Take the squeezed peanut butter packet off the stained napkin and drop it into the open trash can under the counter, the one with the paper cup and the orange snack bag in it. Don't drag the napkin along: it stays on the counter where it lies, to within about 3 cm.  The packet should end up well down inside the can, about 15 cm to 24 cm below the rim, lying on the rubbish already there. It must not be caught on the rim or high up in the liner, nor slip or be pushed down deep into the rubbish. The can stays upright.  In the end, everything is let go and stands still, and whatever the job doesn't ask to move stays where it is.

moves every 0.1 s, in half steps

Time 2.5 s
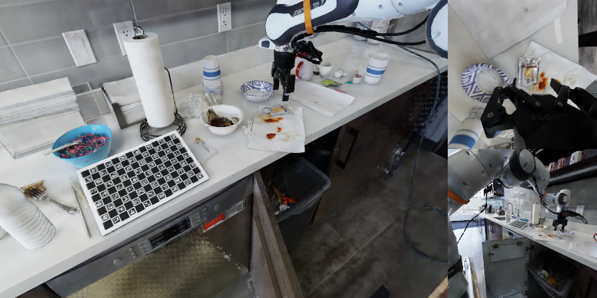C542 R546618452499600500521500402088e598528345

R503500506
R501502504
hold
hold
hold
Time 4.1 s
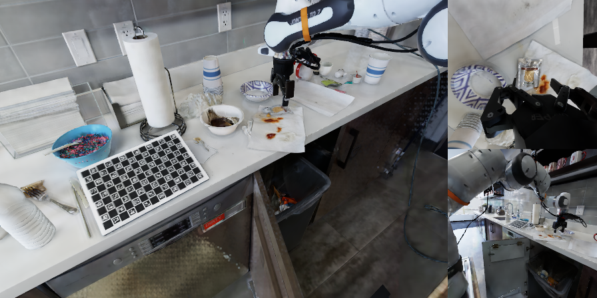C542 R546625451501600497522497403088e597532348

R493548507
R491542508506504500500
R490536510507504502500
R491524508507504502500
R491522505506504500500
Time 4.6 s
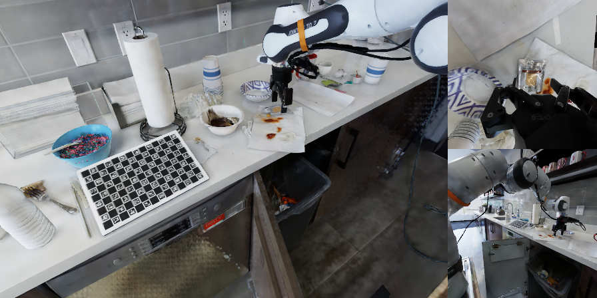C542 R546631452501600498523497403088e597535349

R491520505506504500500
R491522505506504500500
R491526505506506500500
R493524507504506501500
R493518507504506501500
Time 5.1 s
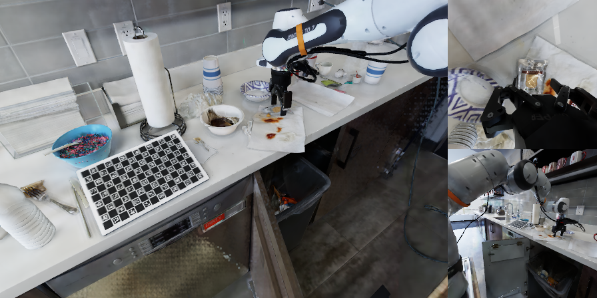C542 R546634451501600497523497403088e596536349

R493512507506506500500
R494506508507506502500
R493504510507506502500
R496506504
R499506499
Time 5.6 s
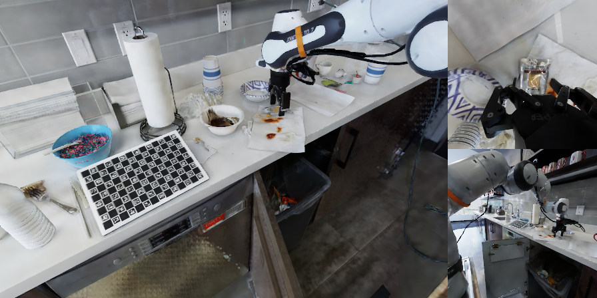C542 R545635453500600500521500402088e596536349

R503506497
R503502497
R504498499
R504496499
R504496499
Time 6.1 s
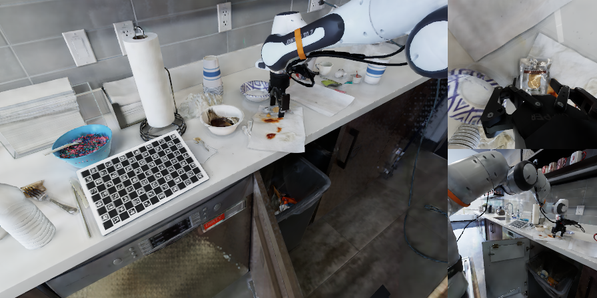C542 R545636453500600500520500402088e596536349

R503496497
R503496497
R501496496
R500496497
R500496497
hold
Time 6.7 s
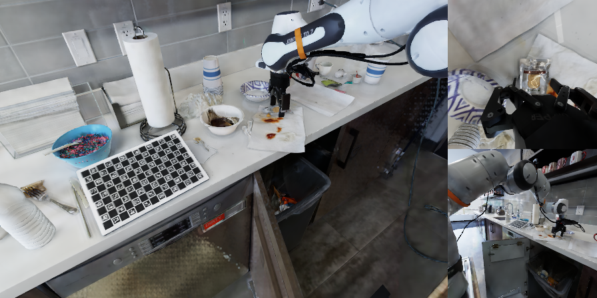C542 R545635453500600500520500402088e596536349

hold
hold
hold
hold
hold
R500500500499498501460
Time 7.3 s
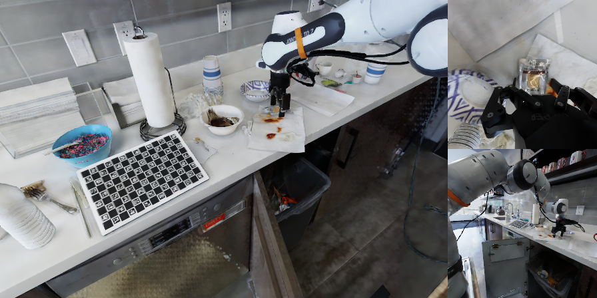C542 R545635452500600500520500402087e596535349

R500500500499498501460
R500500500499498501460
R500502500499498501460
R501508499497498500460
R501510499497498500460
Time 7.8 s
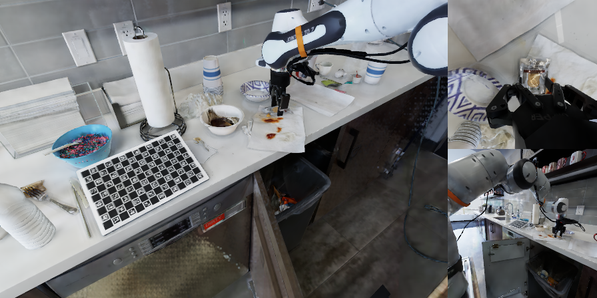C542 R545634453500600501520501402063e596535349

R501510499497498500460
R501510499497500500460
R501510499497500500460
R501510499
R501510499
R501510499
R501510499
R501488499
R503468497
R506440492
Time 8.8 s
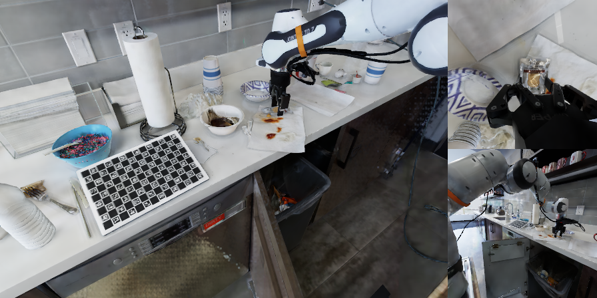C542 R545634452500600500520500402062e596535349

R507412487
R510406485
R510410482
R510438482
R509464483
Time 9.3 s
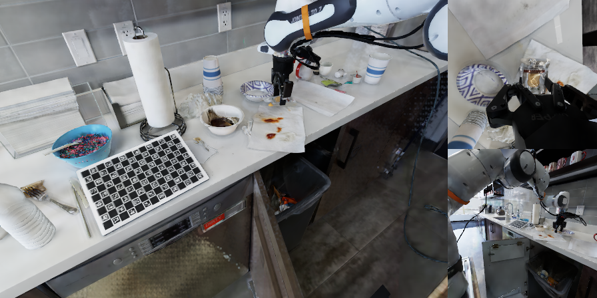C542 R546621451500600500520500402062e598529346

R507482487
R506488492
R504488493
R501486496
R501484496
